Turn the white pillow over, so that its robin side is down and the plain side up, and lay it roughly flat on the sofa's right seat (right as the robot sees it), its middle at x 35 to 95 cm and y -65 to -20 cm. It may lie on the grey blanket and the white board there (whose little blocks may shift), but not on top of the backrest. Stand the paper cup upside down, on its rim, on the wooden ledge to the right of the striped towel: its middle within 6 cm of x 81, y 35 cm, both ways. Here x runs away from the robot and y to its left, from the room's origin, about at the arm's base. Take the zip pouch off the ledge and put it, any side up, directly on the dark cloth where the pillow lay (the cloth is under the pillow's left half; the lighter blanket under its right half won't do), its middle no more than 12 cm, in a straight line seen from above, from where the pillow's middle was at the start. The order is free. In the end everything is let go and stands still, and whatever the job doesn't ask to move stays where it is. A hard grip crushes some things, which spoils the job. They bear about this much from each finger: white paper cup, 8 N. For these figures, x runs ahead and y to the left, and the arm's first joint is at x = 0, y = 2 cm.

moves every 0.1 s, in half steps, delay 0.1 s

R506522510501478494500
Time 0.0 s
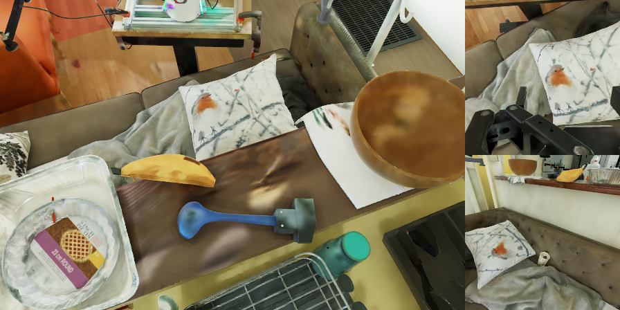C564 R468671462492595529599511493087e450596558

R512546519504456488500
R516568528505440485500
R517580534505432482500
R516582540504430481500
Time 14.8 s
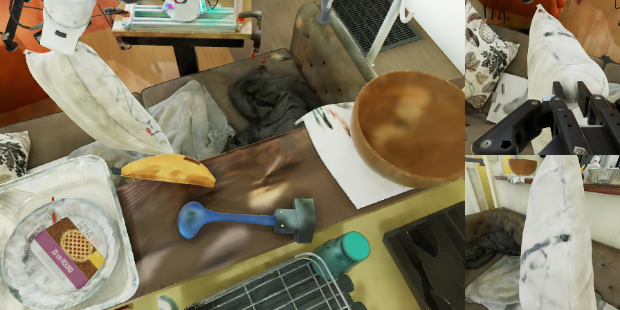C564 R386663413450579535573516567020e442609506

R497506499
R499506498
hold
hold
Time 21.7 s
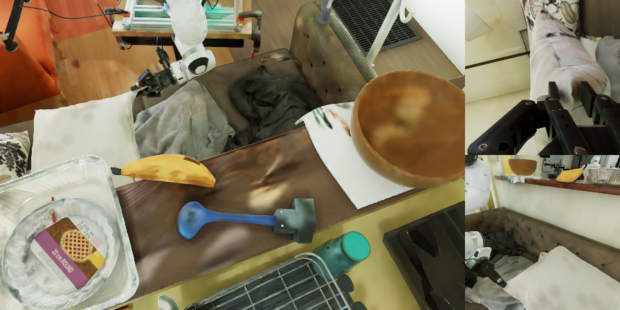C564 R393786463410509458518597484034e460661472

R502500496499498498540
R502500496499498498539
R501500497499498498530
R501500497499498498520
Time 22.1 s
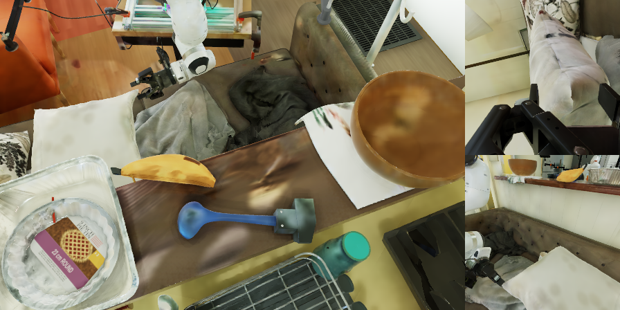C564 R393785464410509457518597484076e460661472

R501500497501498497512
hold
R500500496
hold
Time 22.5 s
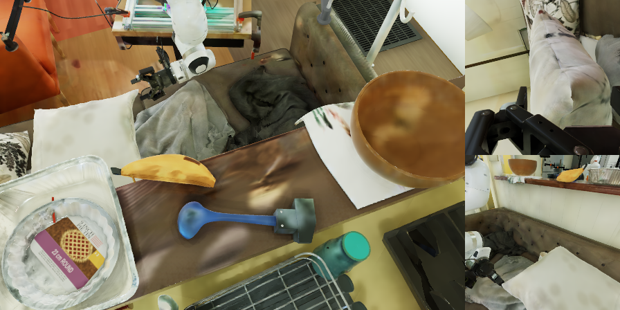C564 R393785463410510457518597484087e460661472

hold
hold
hold
R499504503
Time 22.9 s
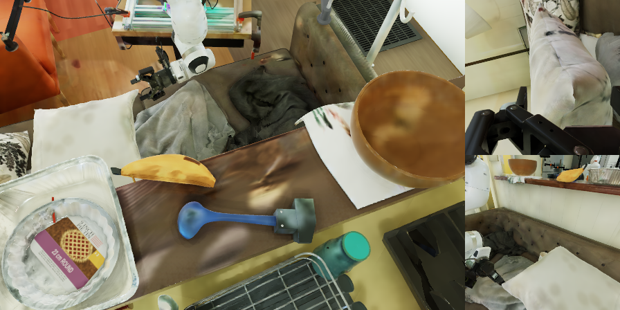C564 R394785463411510456519597484087e461659472

R499504503
R531488511
R560470519
R580440503506500501500
R590412485509500504500
R583380445514496508500
R572360416519496507500
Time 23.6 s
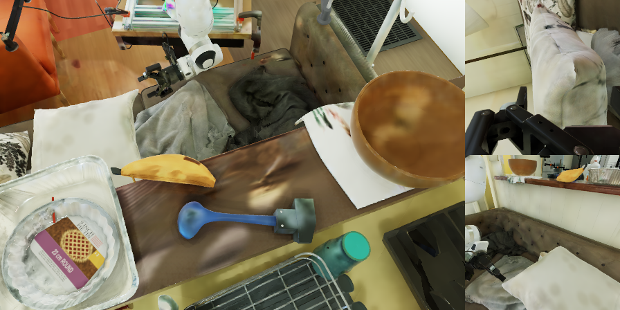C564 R405778461412513455520597487087e463650476

R561346395521496508500
R555342389524498504500
R552344388525498503500
R551348390527498502500
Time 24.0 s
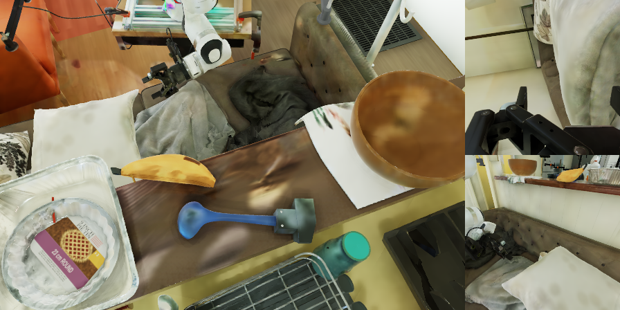C564 R414757443413514452517598497087e462630487

R552350391527498502500
R550354392529498501500
R554354395531496500500
R557354395532492498500
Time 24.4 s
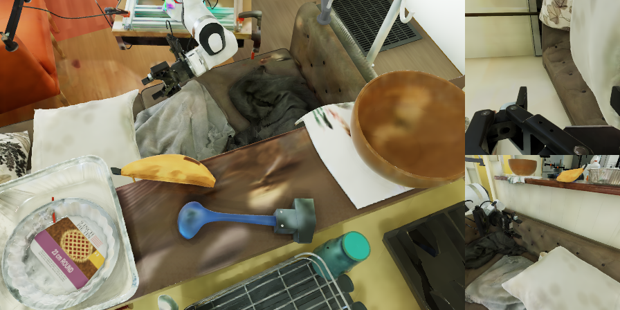C564 R422735425415519451516598510087e458614502

R561350402535488499500
R563346410538484497500
R565342416539482494500
R567340419541480493500
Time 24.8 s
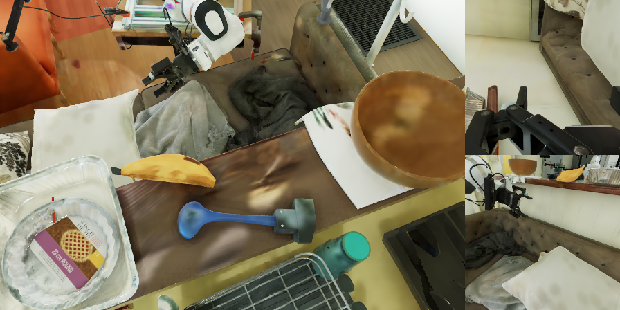C564 R429716412419527448515596525087e455605515

R567338419541478493500
R567338419542476492500
R568346414542474492500
R568354409541474490500
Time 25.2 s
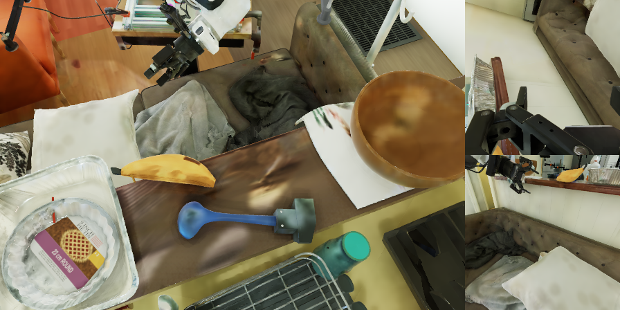C564 R440687400427541445514587547087e452599530

R564380395541468483500
R562406382543464475500
R556442365544458465500
R553470348544452458500
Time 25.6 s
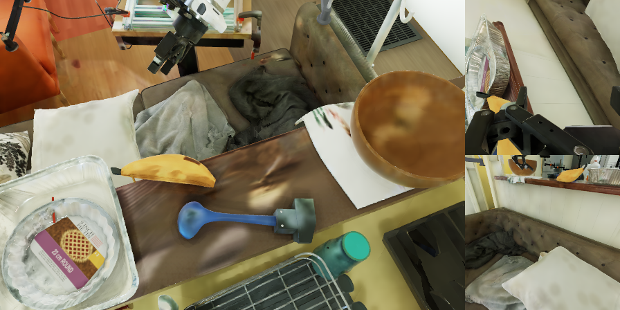C564 R448670389440557444512576564087e451598533

R552496332543448451500
R553514319542446447500
R554530314537450450500
R558540309533452455500
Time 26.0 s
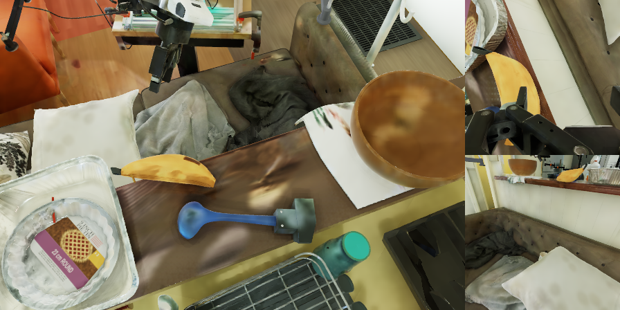C564 R453664369475582448510556582087e449603519

R560562312527460464500
R564580317524468471500
R554572361518478479500
R541556405512486485500
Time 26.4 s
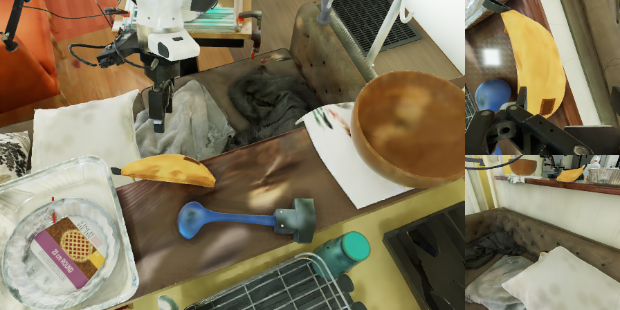C564 R458669349492588453503547588087e447613500

R529536446509492487500
R523518473508496490500
R521512489506496491500
R523514495507496493500
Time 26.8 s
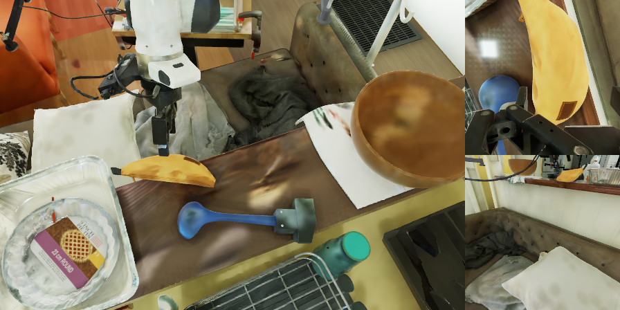C564 R460673341496589455502546589087e447623490

R517514494506496494500
R509510492
R502502492
R498498494
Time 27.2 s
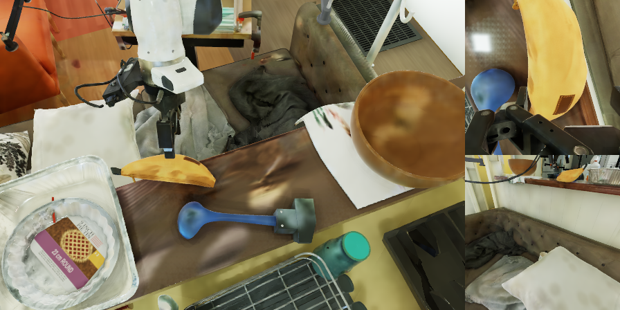C564 R462676340499590457501543590087e447625488

R499494498
R499494503
R500496504
R500500504
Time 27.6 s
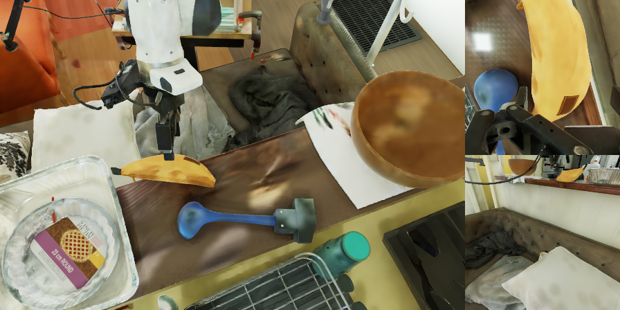C564 R462675339500590457501543590087e447626487

R499502506
R499502506
R499502506
R499502506
R499502506
R499528491
R498552475500502500500
R498570463
R498578452
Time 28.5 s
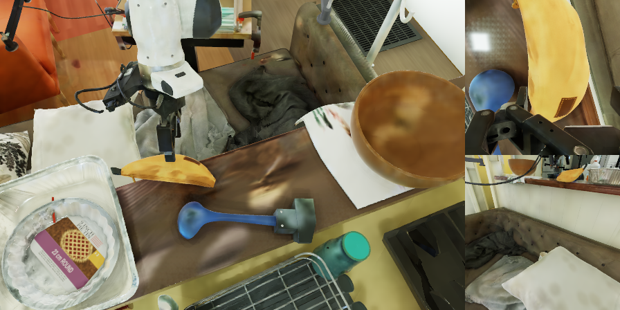C564 R462680339500591459501541591087e447628486

R498574444
R498564442494502502500
R500552455
R500548467
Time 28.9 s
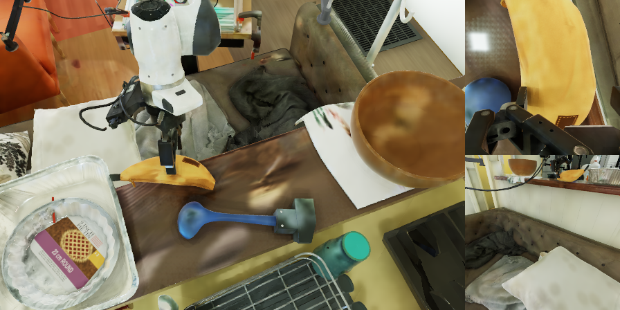C564 R462685335500590457502543590087e447632483

R501544476
R501542483
R500538486
R501534487
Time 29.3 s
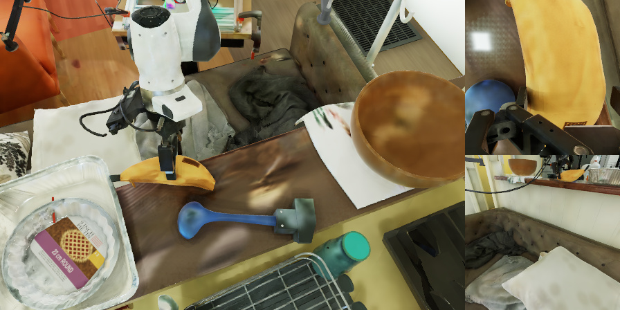C564 R462687333500590456502544590087e447635480

R501532490
R501516490
R500500493
R501490494
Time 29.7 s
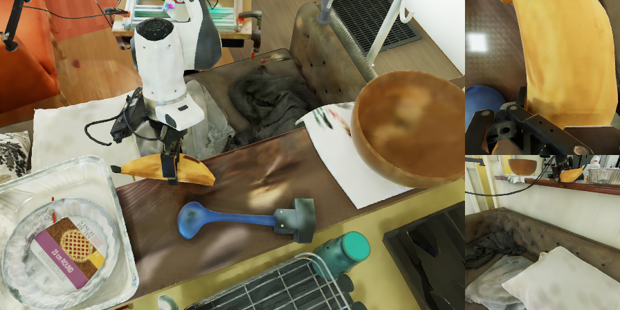C564 R462693332500591458501542591087e447638479

R501486497
R501486497
R499488498
R499490498
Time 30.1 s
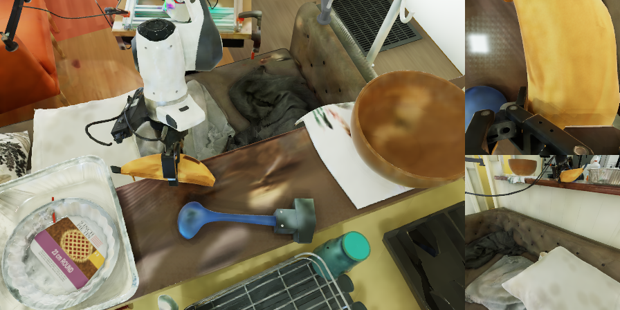C564 R462692332499590457502543590087e447638479

R497492499
R498496501
R497498502
hold
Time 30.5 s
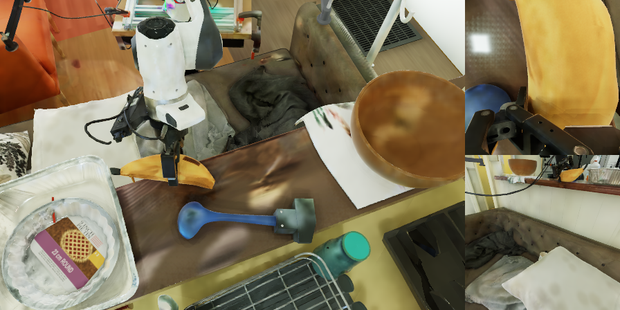C564 R462691331499590457502543590087e447638479

hold
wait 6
R499500503500500500460
R501500502500500500460
R502500503500500500460
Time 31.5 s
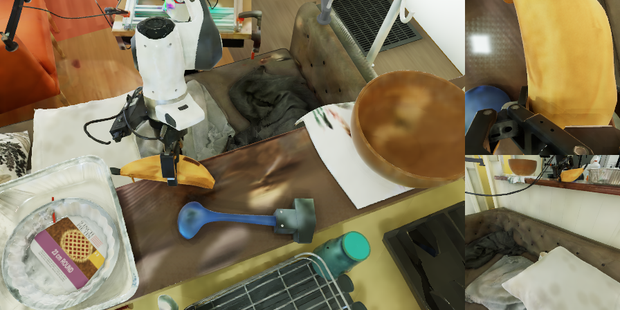C564 R462691331499590457502543590082e447638479

R502504503500500500460
R502504503500500500460
R502504503500500500460
R502504503
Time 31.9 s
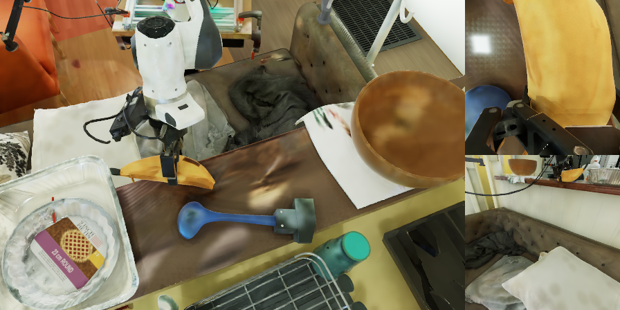C564 R462691331499590457502543590078e447638479

R501504502
R501502502
hold
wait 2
R508472521500502500490
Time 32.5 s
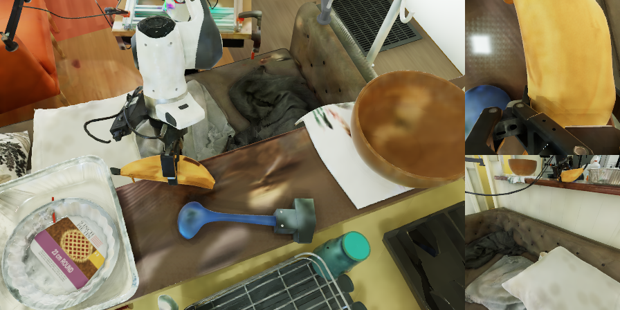C564 R462691331499590457502543590078e447637480

R515442542
R529424579500508500490
R540408607499510498490
R553410642497516499490
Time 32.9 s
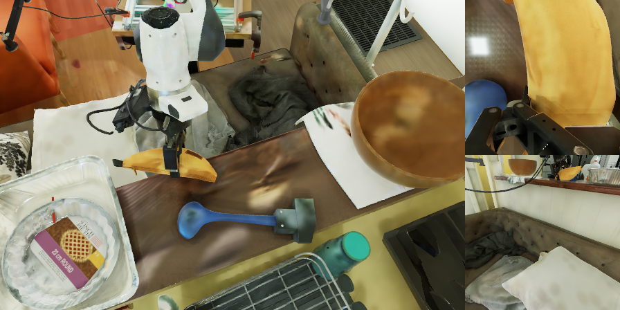C564 R464687337498591458504542591078e448631484

R557420668497518499490
R561448682497520502490
R562474686497520502490
R564512675497520502490
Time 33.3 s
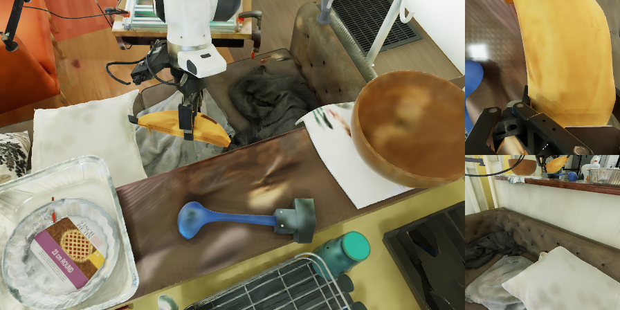C564 R474679361494591459514541590078e450612503

R566536659496520500490
R569564641493520500490
R572582625493520500490
R578590614492520498490
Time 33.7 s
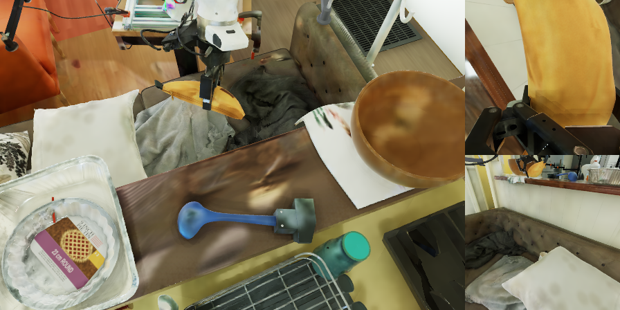C564 R484691385487591462524540588078e453603518

R582590607492520498490
R585586600491518496490
R586582594489518498490
R584584587489516498490
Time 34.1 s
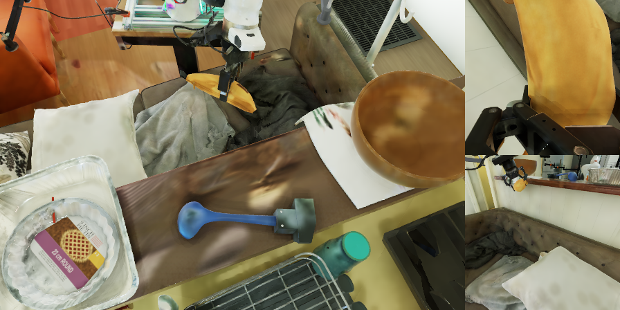C564 R494712405482591464534540585078e455602522

R581588579491514496490
R578600567491510496490
R578612555492506495490
R577626546494504494490
